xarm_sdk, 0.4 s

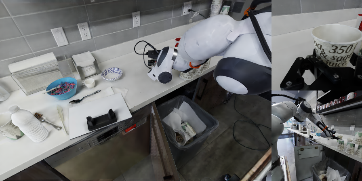R 839 -58 72, 82 -52 -22, -54 -84 0, 74. Camera 173 502 538, 66 -36 -66, -52 -85 -6
arm.set_servo_cartesian([839.2, -57.9, 71.6, 179.4, -77.0, -31.8])
arm.set_gripper_position(718)

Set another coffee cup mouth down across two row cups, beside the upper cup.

arm.set_servo_cartesian([796.1, -84.4, 118.4, 179.4, -77.2, -31.8])
arm.set_gripper_position(726)
